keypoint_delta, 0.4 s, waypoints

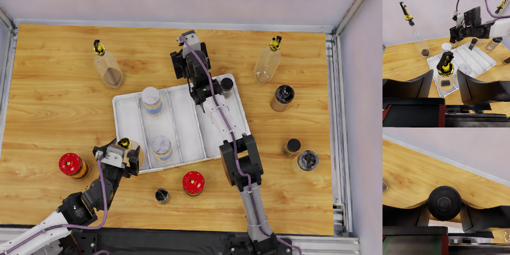R -16 1392 596, -30 51 81, 94 0 35, 65. L -187 1234 265, 29 17 94, 96 -1 -29, 66. Camera 1465, 0 97 25, 100 0 0

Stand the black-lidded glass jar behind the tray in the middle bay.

R503438497510497506486498497 L476496451492510502500505498
